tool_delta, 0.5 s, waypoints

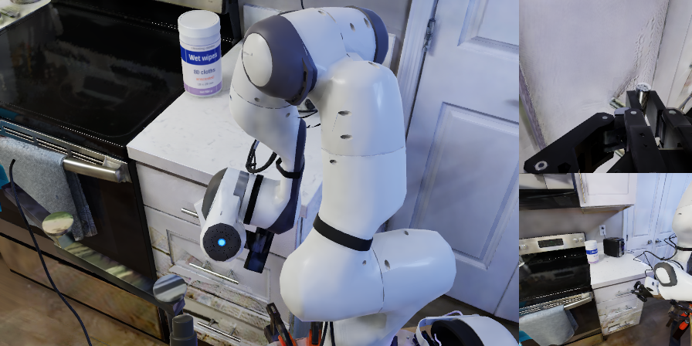R -69 972 901, -2 67 74, -31 70 -65, 12. Camera 840, 1 66 75, 100 -1 0

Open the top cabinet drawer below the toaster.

R489539468501501501488
